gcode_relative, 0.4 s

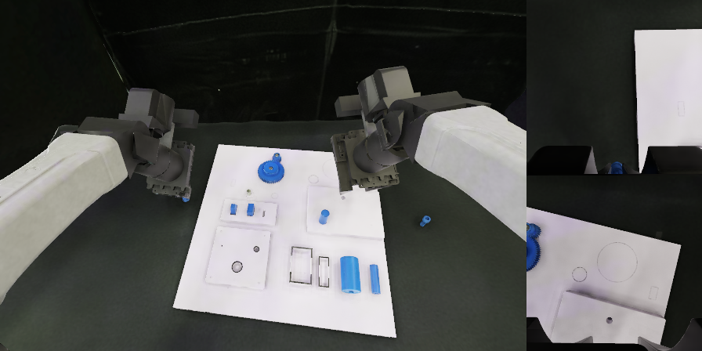R 447 -206 70, 41 4 -91, 6 -100 -2, 50. L 483 142 45, 41 -9 -91, -21 -98 0, 11. Camera 182 -21 533, 57 -1 -82, -7 -100 -4

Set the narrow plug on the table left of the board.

T1 G91 G1 X20.0 Y42.9 Z-3.9 A0.4 B-3.3 C5.0 S49.1
T2 G91 G1 X0.2 Y36.4 Z-4.9 A0.1 B0.0 C4.0 S0.0
